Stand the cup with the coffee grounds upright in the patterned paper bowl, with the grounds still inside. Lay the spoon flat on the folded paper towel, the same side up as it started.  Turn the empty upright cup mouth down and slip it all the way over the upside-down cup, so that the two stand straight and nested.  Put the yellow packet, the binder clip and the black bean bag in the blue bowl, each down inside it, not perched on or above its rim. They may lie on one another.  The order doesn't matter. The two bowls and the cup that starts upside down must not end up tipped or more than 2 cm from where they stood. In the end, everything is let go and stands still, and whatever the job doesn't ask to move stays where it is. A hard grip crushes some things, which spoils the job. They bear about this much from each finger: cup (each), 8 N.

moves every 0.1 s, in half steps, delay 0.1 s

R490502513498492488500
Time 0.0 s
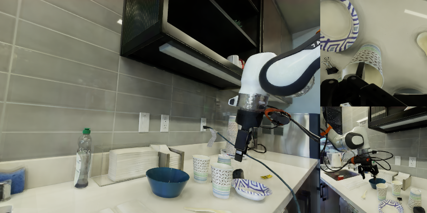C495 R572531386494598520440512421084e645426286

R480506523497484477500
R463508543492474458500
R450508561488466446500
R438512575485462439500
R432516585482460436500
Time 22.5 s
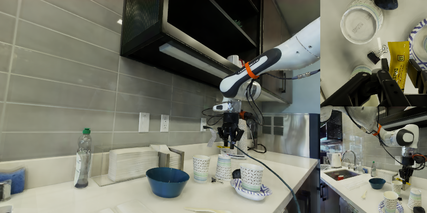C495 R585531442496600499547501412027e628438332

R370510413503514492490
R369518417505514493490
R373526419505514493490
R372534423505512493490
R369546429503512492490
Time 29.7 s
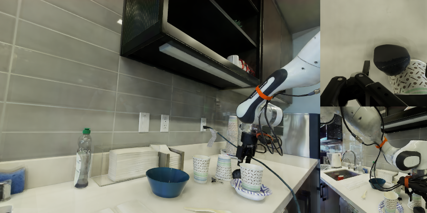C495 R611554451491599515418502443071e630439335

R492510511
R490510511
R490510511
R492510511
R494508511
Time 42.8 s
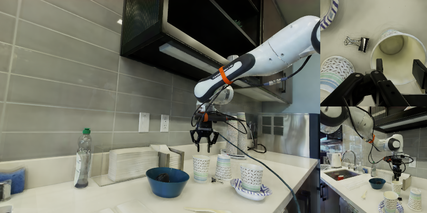C495 R557537442502600502400502509041e611445336

R488518510495506503500
R484516510495504503500
R482514509495502505500
R482512509495502505500
R482512509495502505500
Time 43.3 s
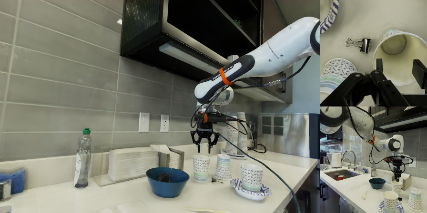C495 R558538442502600501401502512041e611446337

R486510510
R491508509
R493504505
R496500499
R498496498
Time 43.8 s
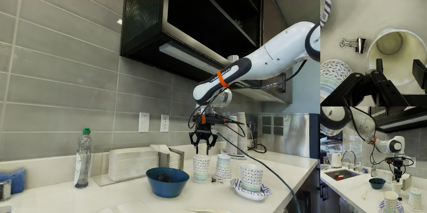C495 R556540444500600500401500514041e610448339

R501496496
R501496496
R503498496
R503500496
R503500496
R503500496
hold
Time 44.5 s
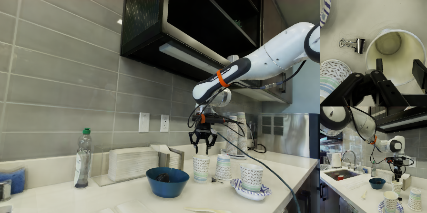C495 R556540444500600499401500513041e610448339

hold
R501518496
R497536493
R497554491502498498500
R495564493
R495552481514500498500
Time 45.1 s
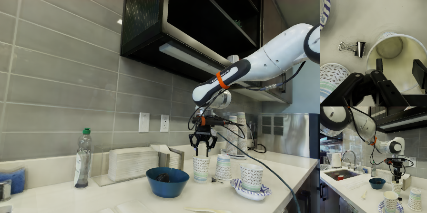C495 R556543442500600498401501513041e610448339

R493536469523500497500
R494516450533500495500
R498500433540502492500
R504492422542504492500
R507490414541504494500
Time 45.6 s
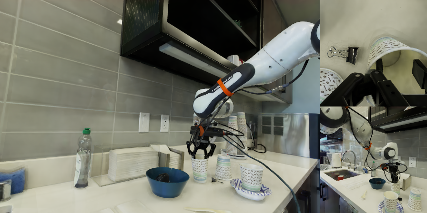C495 R552551439502599512401500511041e610445334

R511496415537502496500
R511500415531502499500
R511506417522502501500
R508510420514502502500
R506516426510502502500
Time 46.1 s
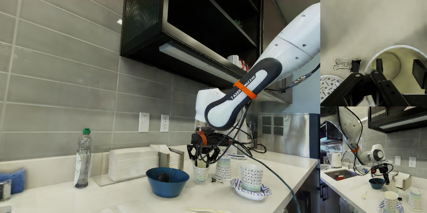C495 R551552426506595530401502512041e612437323

R503518432508502503500
R500524435508502503500
R498528437506502503500
R498528437501500504500
R496526437497500504500
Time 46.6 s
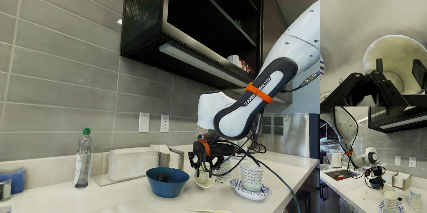C495 R551558414506595531401502512041e614435319

R495504439489500506500
R494482436483502507500
R494448448476500508500
R500422462473498506500
R505406495463498506500
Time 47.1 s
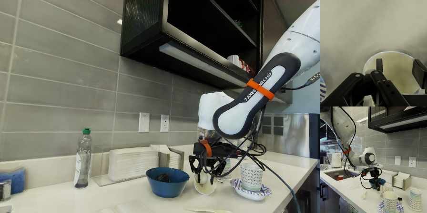C495 R550558406504598521401501513041e615434317

R507400521456498507500
R506424552448498510500
R503454573444498509500
R497486587444498507500
R491512596444498505500
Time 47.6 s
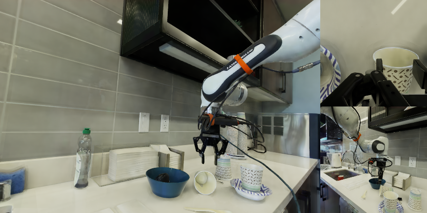C495 R554541408498599490401500514041e617435321

R486534601451498504500
R486544603457498503500
R487554597469498503517
R486558589480498501517
R487554573488498500513
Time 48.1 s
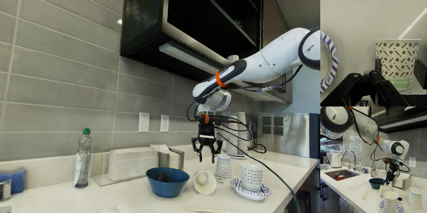C495 R555545422494592461401499513048e609452343

R487546559494498499505
R487534545
R490526535
R491518529
R494514523
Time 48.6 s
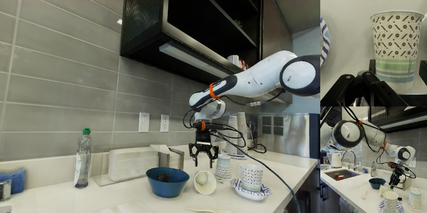C495 R555553430494590457401499512057e607465353

R495510519
R496508515
R496508512
R496506510
R496506510
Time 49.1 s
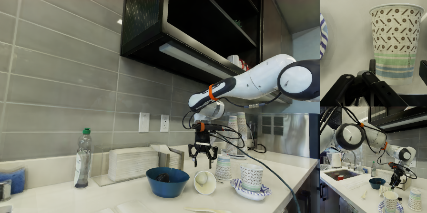C495 R554554431494590457401499511057e606467354

R497506508
R499504506
R499502504
hold
hold
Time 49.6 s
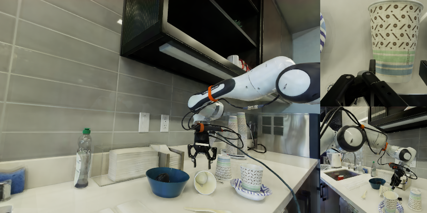C495 R554555433494590457401499511057e606469355

hold
hold
hold
hold
R500516500
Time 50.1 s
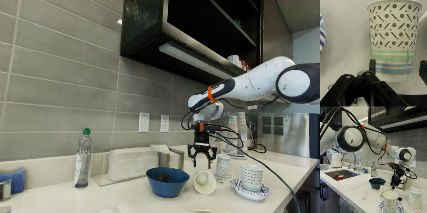C495 R554555433494590457401500512057e606469355

R500532502
R499546504
R499554506
R497548508
R497540508
